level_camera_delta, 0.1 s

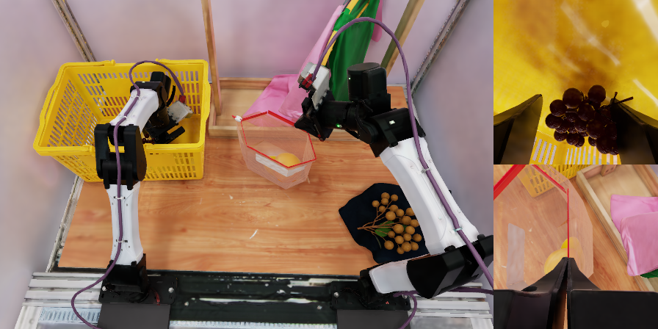R 112 640 487, -74 48 48, 51 -6 86, 1. L -320 933 641, -13 98 13, 65 19 -74, 73. Camera 971, -1 86 51, 100 1 0

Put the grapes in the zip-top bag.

R500500500500500500499 L501503501500492499495
